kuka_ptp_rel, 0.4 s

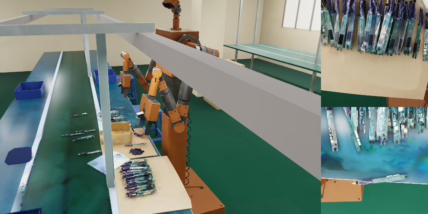R joints 105 -72 -75 -130 25 141 2, 249 -396 231, 11 1 -99, -1 -100 -1, 88. L joints -102 -89 109 -147 -1 145 -19, 336 383 285, 24 -1 -97, -1 -100 0, 88. Torso joints 261. Base. Camera 726 1631 878, -34 -88 -34, -93 36 0

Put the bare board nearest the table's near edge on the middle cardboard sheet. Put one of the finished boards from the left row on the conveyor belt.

SET_base({forward 20.5, left 1.7, turn_left 0.00})
